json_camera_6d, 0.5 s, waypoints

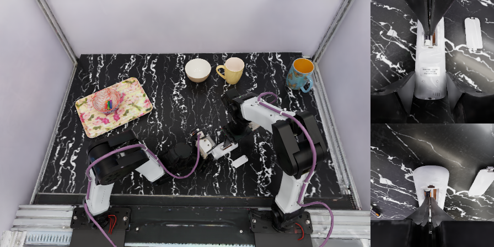R 165 75 1009, 7 47 88, 51 74 -44, 2. L 100 120 1005, 82 -25 51, 51 73 -45, 46. Camera 952, -4 -50 -87
{"right": {"position": [0.165, 0.075, 1.009], "rotation": [0.860, -0.473, 0.190, 0.505, 0.743, -0.439], "gripper": 0.002}, "left": {"position": [0.100, 0.120, 1.005], "rotation": [0.260, -0.631, -0.731, 0.507, 0.733, -0.453], "gripper": 0.046}}

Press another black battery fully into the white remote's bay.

{"right": {"position": [0.160, 0.066, 0.995], "rotation": [0.862, -0.465, 0.204, 0.506, 0.750, -0.426], "gripper": 0.001}, "left": {"position": [0.099, 0.122, 1.005], "rotation": [0.281, -0.631, -0.723, 0.502, 0.739, -0.449], "gripper": 0.030}}
